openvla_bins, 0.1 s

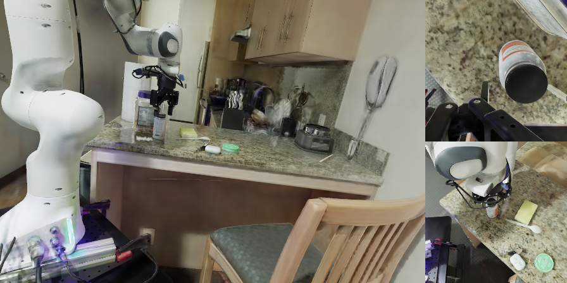R -205 -109 1074, -16 95 26, 52 -14 84, 78. Camera 319, 16 -95 -27

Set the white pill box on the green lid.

140 128 124 129 123 126 227
